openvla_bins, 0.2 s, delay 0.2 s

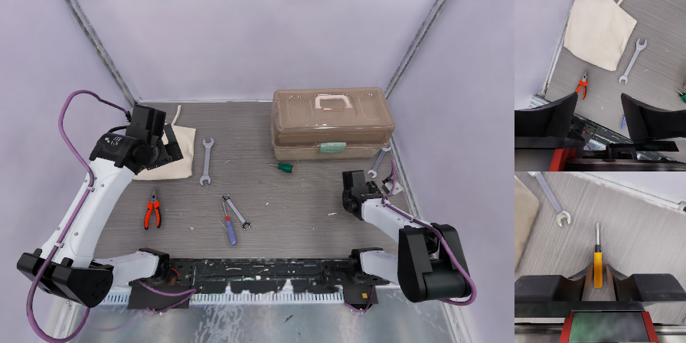R 386 108 899, 67 -3 74, 43 83 -35, 31. L -293 -35 733, -31 -13 94, 91 -34 24, 90. Camera 864, -1 -49 -87

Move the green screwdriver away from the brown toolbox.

111 116 125 109 105 99 87 128 128 128 128 128 128 255
